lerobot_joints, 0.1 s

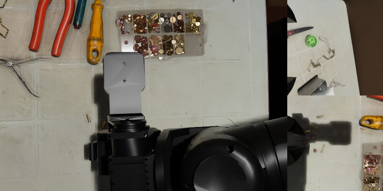R joints -79 -33 112 -131 -151 -10 -75, 236 -33 41, 1 1 -100, 6 -100 0, 19. L joints -1 9 16 -135 -34 70 -63, 471 339 155, 79 -21 -58, -27 -96 -2, 94. Camera 311 -3 727, -1 -9 -100, 0 -100 9
{"right_j1.pos": -78.7, "right_j2.pos": -32.8, "right_j3.pos": 112.2, "right_j4.pos": -130.6, "right_j5.pos": -151.1, "right_j6.pos": -9.8, "right_j7.pos": -74.7, "right_grip.pos": 20, "left_j1.pos": -1.0, "left_j2.pos": 8.8, "left_j3.pos": 16.0, "left_j4.pos": -134.9, "left_j5.pos": -34.4, "left_j6.pos": 70.5, "left_j7.pos": -63.0, "left_grip.pos": 100}

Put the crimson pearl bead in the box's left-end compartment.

{"right_j1.pos": -78.6, "right_j2.pos": -32.9, "right_j3.pos": 112.5, "right_j4.pos": -130.7, "right_j5.pos": -151.2, "right_j6.pos": -9.7, "right_j7.pos": -74.8, "right_grip.pos": 21, "left_j1.pos": -1.0, "left_j2.pos": 8.8, "left_j3.pos": 16.0, "left_j4.pos": -134.9, "left_j5.pos": -34.4, "left_j6.pos": 70.5, "left_j7.pos": -63.0, "left_grip.pos": 100}
